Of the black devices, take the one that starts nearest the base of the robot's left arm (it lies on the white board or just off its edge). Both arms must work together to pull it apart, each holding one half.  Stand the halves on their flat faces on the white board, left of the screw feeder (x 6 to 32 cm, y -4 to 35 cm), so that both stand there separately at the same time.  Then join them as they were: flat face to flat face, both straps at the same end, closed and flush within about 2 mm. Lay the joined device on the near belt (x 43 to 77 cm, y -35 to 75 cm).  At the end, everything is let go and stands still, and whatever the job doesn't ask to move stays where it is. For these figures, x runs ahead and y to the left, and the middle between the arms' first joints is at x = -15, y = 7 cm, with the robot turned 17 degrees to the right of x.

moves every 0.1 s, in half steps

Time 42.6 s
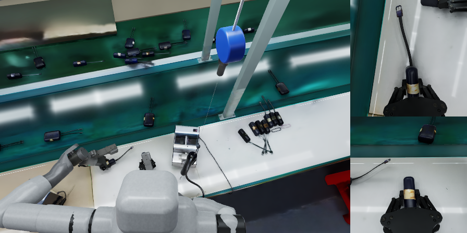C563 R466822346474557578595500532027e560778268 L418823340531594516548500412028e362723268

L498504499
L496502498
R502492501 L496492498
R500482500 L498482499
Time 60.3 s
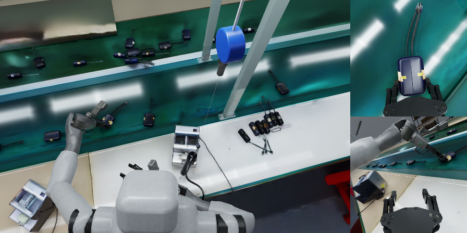C563 R444790323412507546544545578063e577773262 L405824401525587542586500449062e388755295

L499516497
L498510499
L499506497
L499506497499500502514
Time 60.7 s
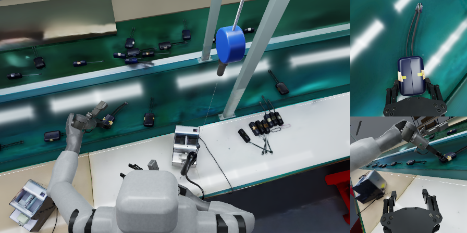C563 R444790323412507546544545578063e577773262 L406825402525587542586500449063e389755296

L499506497499500502512
L499506497499500502509
L497506496
L499504497
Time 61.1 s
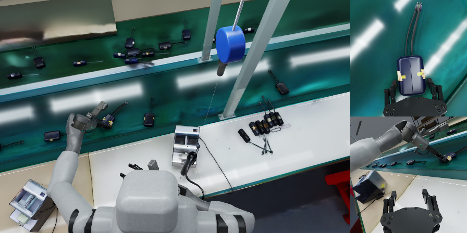C563 R444790323412507546544545578063e577773262 L405826401524587542586500449072e389755295

hold
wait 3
L499478497
L498454495
L493442492
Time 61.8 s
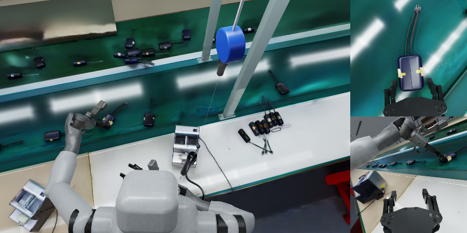C563 R444790323412507546544545578063e577773262 L405821400524588542586501449072e387754294

L490442488
L488446483
L487448480
L493470488
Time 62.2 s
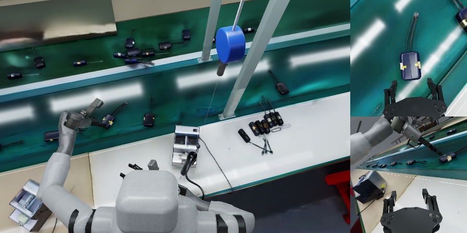C563 R444790323412507546544545578063e577773262 L403811397524588542586501450072e382751291

L497488496
hold
hold
hold
